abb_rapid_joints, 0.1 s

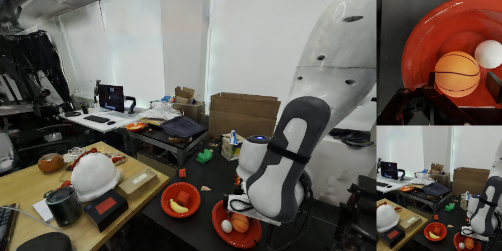R joints 27 50 -3 -128 30 178 54, 451 149 49, 0 0 -100, 87 50 0, 69. Camera 322 527 563, 70 -61 -36, -66 -76 1
MoveAbsJ [26.8,49.9,-3.0,-128.0,30.1,178.1,53.5], vmax, fine, tool0;
g_MoveTo 68.5;

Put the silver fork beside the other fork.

MoveAbsJ [27.8,49.8,-3.9,-128.1,29.9,177.9,53.7], vmax, fine, tool0;
g_MoveTo 69.3;
